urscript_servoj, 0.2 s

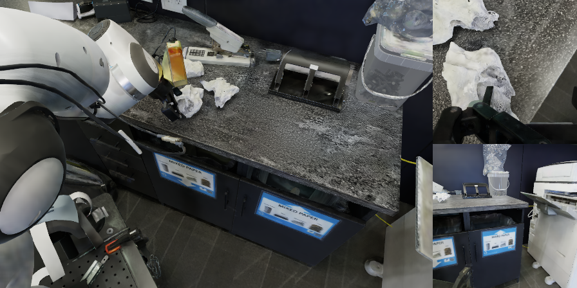R joints -21 14 60 -127 -57 143 -76, 506 339 114, 46 -4 -89, -37 -92 -15, 88. Camera 271 -220 749, 32 49 -81, 84 -54 1
servoj([-0.3679, 0.2400, 1.0455, -2.2250, -0.9896, 2.5011, -1.3227])
rq_move(0)

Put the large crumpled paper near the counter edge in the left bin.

servoj([-0.3181, 0.1599, 1.0722, -2.2677, -1.1198, 2.5391, -1.5665])
